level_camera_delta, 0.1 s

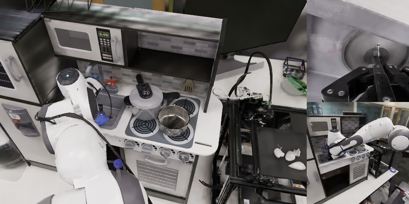R -269 857 709, -3 95 32, -100 0 -9, 3. Camera 1333, 0 74 68, 100 0 0

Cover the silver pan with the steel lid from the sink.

R500488503500500500497
